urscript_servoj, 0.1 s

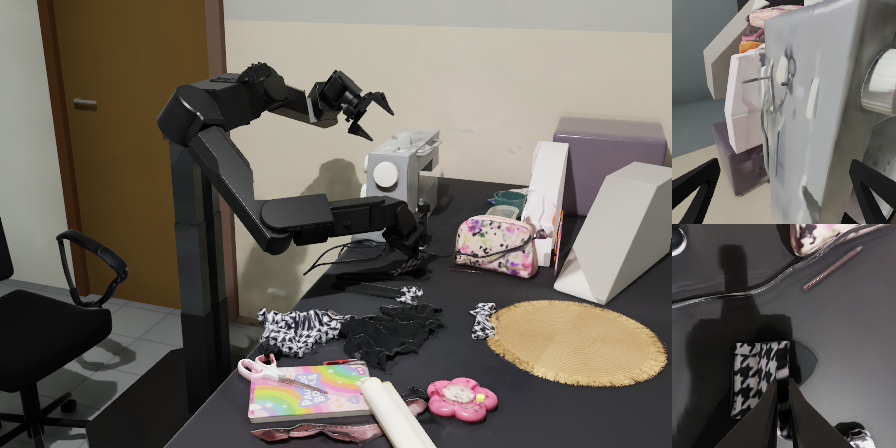R joints -51 17 59 -68 -50 21 59, 536 -6 66, 25 45 -86, 88 -47 0, 8. L joints 29 -67 -7 135 47 -45 -82, 346 300 333, 79 0 -61, -61 -3 -79, 99. Camera 948 -1725 793, -32 88 -34, 94 34 0
servoj([-0.8988, 0.2959, 1.0367, -1.1875, -0.8672, 0.3616, 1.0326]) # right
rq_move(234) # right
servoj([0.5124, -1.1735, -0.1224, 2.3518, 0.8266, -0.7835, -1.4277]) # left
rq_move(2) # left

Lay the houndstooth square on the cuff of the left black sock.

servoj([-0.9061, 0.2729, 1.0533, -1.1015, -0.8543, 0.3965, 0.9980]) # right
rq_move(255) # right
